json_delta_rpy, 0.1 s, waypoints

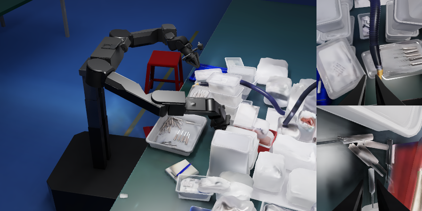R 795 -180 32, 42 19 -89, 91 -14 40, 21. L 598 164 226, 64 -19 -75, -28 -96 0, 15. Base. Camera 727 -1754 1248, -15 81 -56, 98 19 0

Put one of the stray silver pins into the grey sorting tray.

{"right": {"position": {"x": 4.3, "y": -1.1, "z": -10.4}, "rotation": {"roll": -0.5, "pitch": -0.2, "yaw": 0.1}, "grip": 0.22}, "left": {"position": {"x": 0.1, "y": 0.2, "z": -0.3}, "rotation": {"roll": 0.1, "pitch": 0.4, "yaw": 0.0}}}
